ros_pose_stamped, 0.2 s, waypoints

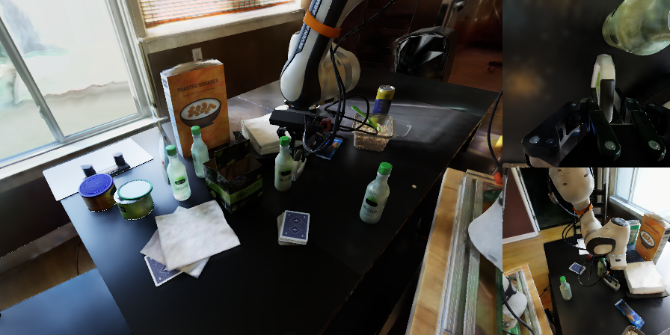R 486 -110 59, 0 0 -100, 97 22 0, 24. Camera 202 507 517, 48 -64 -59, -81 -58 -4
pose: {position: {x: 0.4861, y: -0.1095, z: 0.0594}, orientation: {x: 0.623, y: 0.782, z: -0.003, w: 0.000}}
gripper: {position: 0.0244}

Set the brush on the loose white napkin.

pose: {position: {x: 0.4860, y: -0.1099, z: 0.0594}, orientation: {x: 0.623, y: 0.782, z: -0.002, w: 0.000}}
gripper: {position: 0.0000}
